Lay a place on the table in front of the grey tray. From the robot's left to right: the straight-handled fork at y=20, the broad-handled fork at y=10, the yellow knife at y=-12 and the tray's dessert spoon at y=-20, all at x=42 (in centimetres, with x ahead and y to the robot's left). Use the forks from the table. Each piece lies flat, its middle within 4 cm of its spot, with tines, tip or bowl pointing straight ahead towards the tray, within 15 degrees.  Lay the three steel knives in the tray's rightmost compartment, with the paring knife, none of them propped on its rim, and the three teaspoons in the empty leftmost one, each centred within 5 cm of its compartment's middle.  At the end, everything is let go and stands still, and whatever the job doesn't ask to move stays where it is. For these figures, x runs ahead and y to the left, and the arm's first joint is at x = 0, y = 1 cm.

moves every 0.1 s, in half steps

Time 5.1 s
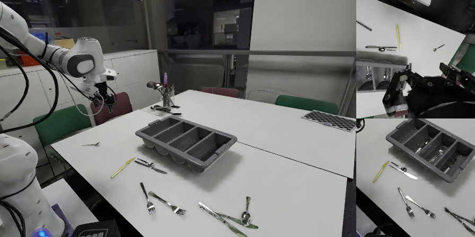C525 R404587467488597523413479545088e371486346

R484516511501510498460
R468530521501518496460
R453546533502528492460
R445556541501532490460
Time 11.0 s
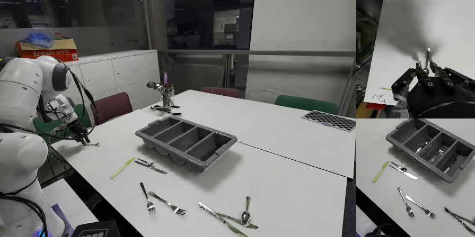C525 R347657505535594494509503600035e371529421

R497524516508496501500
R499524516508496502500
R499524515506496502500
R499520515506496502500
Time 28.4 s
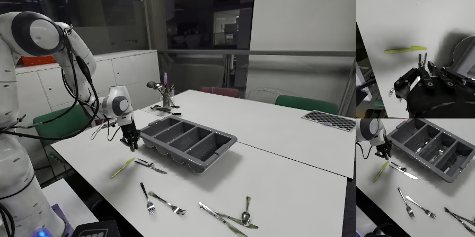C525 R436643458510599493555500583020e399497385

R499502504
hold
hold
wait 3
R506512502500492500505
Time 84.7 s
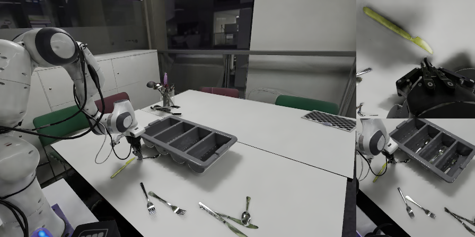C525 R441660461513599501494500600008e399505398

R456412454
R448378447
R456350454
R466336464
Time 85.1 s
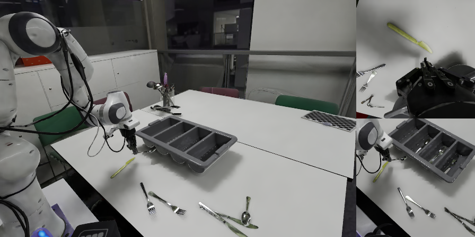C525 R437644456513599500494500600008e393496386

R481334481502498501493
R489340496503494503493
R503368524503484505493
R514396547502476507493
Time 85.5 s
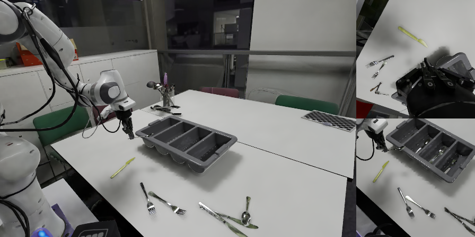C525 R437620456513599502491500600008e386489370

R528432568500472506493
R537462581500470506493
R542486590498468508493
R547504595498468508493
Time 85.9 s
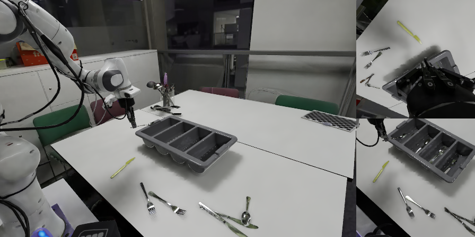C525 R441611466510599504477498597008e387489370

R554514600496468507493
R557520603496468507493
R557522603496466507493
R556522605498466508493
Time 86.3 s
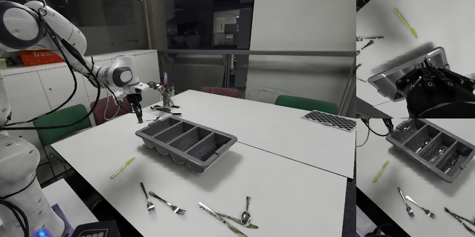C525 R447610477507600503462499593008e391493381

R556524605498466508493
R556526607498466508493
R554532606498466508493
R554536606498464508493
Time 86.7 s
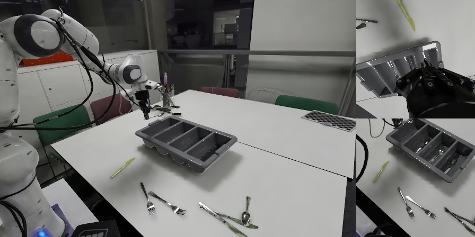C525 R454611489504600503447500585008e397500391

R551550601498464508493
R551562596498464508493
R540582583498466508493
R534598570498470506493
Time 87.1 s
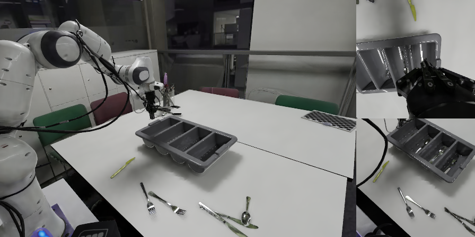C525 R459617499502600501434500575008e403509400

R524608554498478506493
R518612542501484504493
R514612534501490503493
R513604530504494501493
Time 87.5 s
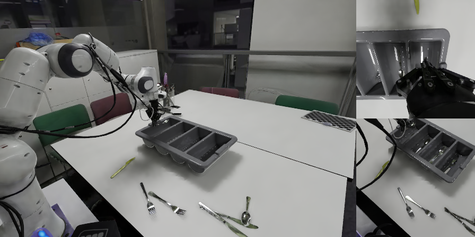C525 R461631502499600498429501570008e407518407

R512582529506496500493
R510572526506496500493
R510564526506496500493
R509558524506496500493
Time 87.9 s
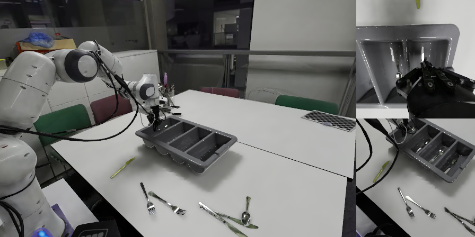C525 R461640502499600497428501570008e409522409

R509556524508498501493
R509550524508498501493
R510546522508498501493
R508542521506498500493
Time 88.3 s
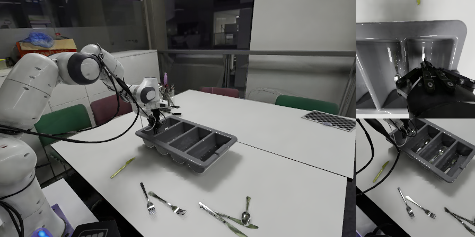C525 R461644502499600498428501570008e410524411

R508542521506498500493
R507542523506498500493
R507542523507498498493
R507536523507498498493
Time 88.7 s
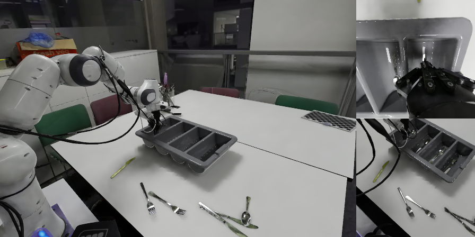C525 R461647502499600498428501570008e410526411

R506532521507498498493
R506526521506498500493
R506524521506498500493
R506522521506498500493
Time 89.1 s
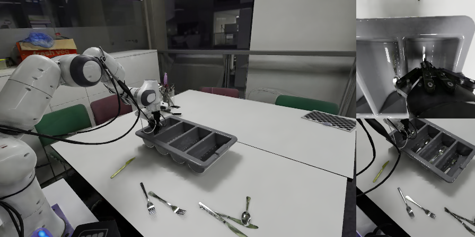C525 R461647503499600498428501570008e410526412

R506524521506498500493
R505522516506498500493
R505516512
R504508508
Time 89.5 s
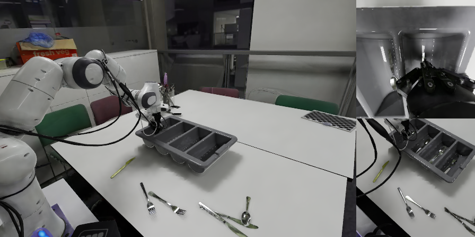C525 R462651505499600500428499569008e411528413

hold
R500496500
R498494499
R497496497
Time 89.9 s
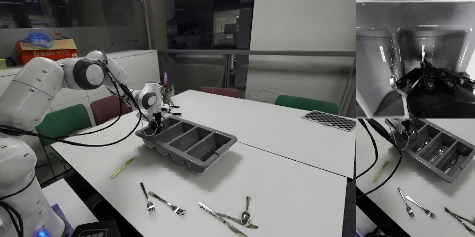C525 R462651506499600501428499569008e411529413

R497498497
R497498495
R497498495
R497498495
R497498495
R497498495
R497498495498500499514
R497498495498500499512
R497498495498500499512
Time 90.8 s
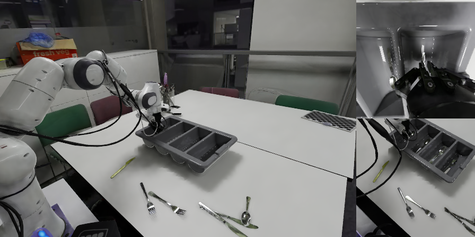C525 R462651506499600501428498569019e411529413

R497498495
R497464495
R497432495
R499390491
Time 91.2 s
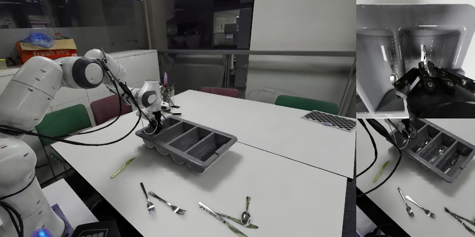C525 R463646506499600502428498569020e411527412

R497362484
R500380456497510501500
R503412427496520501500
R506456403496530501500
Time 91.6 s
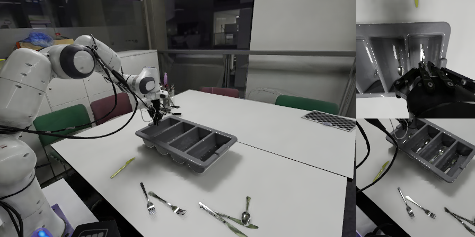C525 R464629503500600502430498572020e408517406

R506484391495534503500
R506498391497536501500
R509498396500538500500
R508496399503538499500
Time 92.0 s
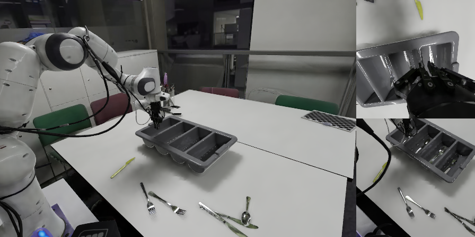C525 R466628487499600500443499582020e406509399

R507494401503538499500
R508492404503538499500
R508490404503538499500
R510490404503538497500
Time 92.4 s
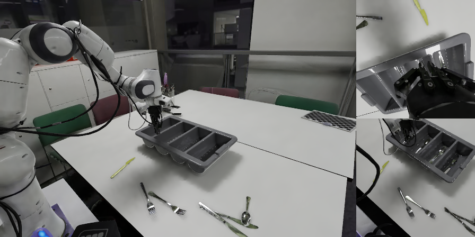C525 R467628473498600500457500590020e404503392

R510490404503538497500
R510490406503538497500
R509492408503538499500
R511492409503538499500
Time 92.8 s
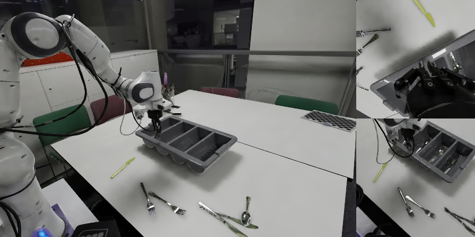C525 R469628459499600499473500596020e402498385

R513494409503538497500
R513498409503538497500
R513500409503538497500
R514502412503538497500
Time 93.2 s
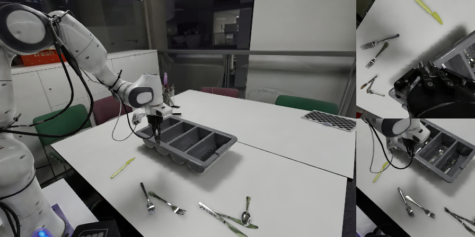C525 R471629444499600499490500599020e400495379

R514504412503538497500
R515506415503538497500
R515506415503538497500
R517508417503538497500
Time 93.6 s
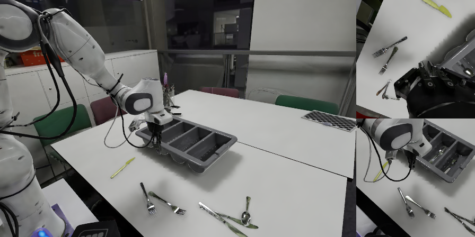C525 R472631430499600499507501600020e400493375

R517510417503538497500
R518512418503538497500
R518514418503538497500
R520514418503538497500
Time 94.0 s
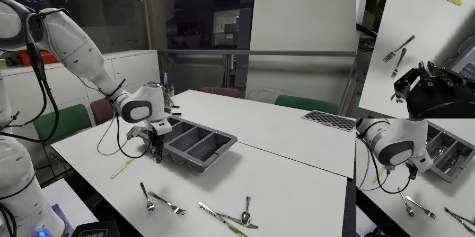C525 R474634417499600500524501597020e400492371

R521514416503538497500
R523514417504538495500
R523514417502538494500
R522514419501538496500
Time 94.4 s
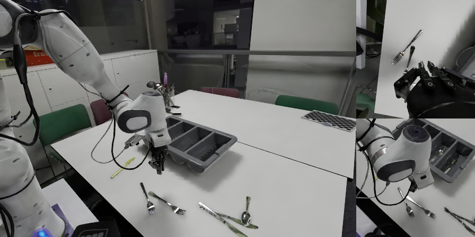C525 R476638403499600500540501592020e401491368

R522514421501536496500
R520506445503528497500
R521506450501526496500
R521506454501524496500
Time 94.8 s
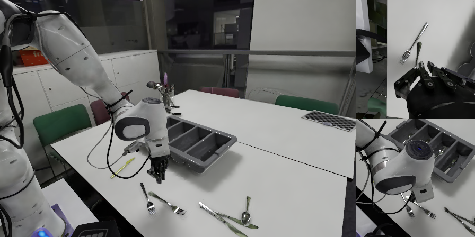C525 R477640393499600500551501586020e402491367

R522506457502524494500
R522504465502520494500
R521504469501516496500
R521504473499516496500
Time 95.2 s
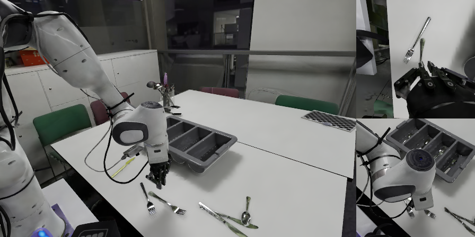C525 R477642387499600501558500582020e402491366

R523504476499514496500
R523504476499514496500
R522504478499512496500
R522504478499512496500
